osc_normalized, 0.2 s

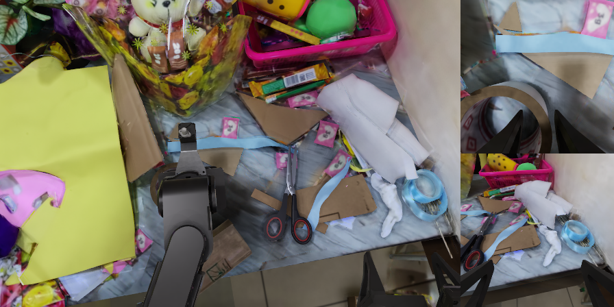R 449 -227 98, 93 0 -36, 0 -100 0, 99. L 584 95 34, 38 5 -92, 10 -100 -1, 35. Camera 420 27 642, 34 1 -94, 1 -100 -1

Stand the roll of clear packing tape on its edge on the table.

[0.000, 0.000, 0.000, 0.000, 0.000, 0.000, -0.98, 0.002, -0.003, 0.001, 0.000, 0.000, 0.000, 0.38]
